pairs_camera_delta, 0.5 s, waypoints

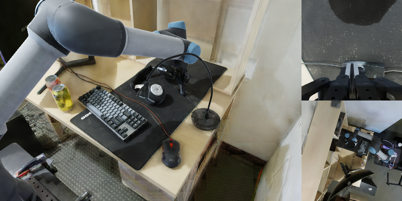R 158 -63 961, 16 91 38, -36 -31 88, 1. Camera 627, -2 -76 -65

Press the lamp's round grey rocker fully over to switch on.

position x=-12 y=-25 z=-33 rotation rx=+0.7 ry=+2.6 rz=+0.2 grip=-1
